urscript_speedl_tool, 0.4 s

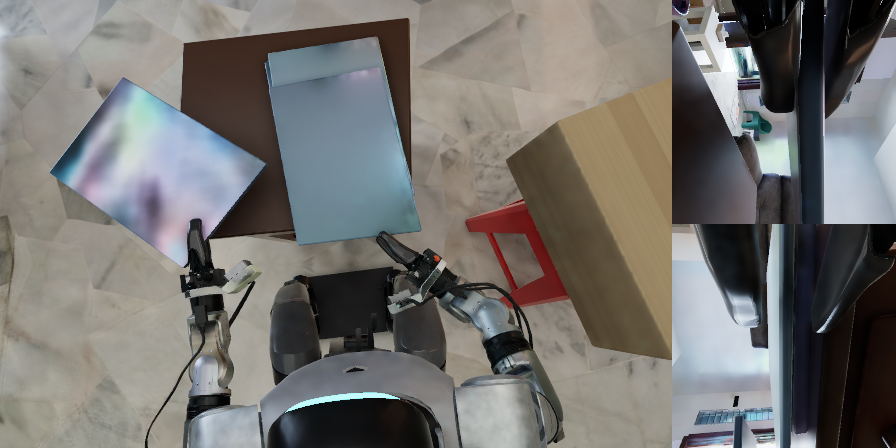R 44 790 74, -79 1 61, 1 100 -1, 29. L -252 736 84, -17 1 98, -1 -100 1, 12. Camera 1570, -5 99 13, 100 5 0

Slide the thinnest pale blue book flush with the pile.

speedl(in_tool([-0.056, -0.003, 0.005, 0.00, -0.29, 0.01]), a=5) # right
rq_move(156) # right
speedl(in_tool([0.000, 0.000, 0.000, 0.00, 0.00, 0.00]), a=5) # left
rq_move(255) # left
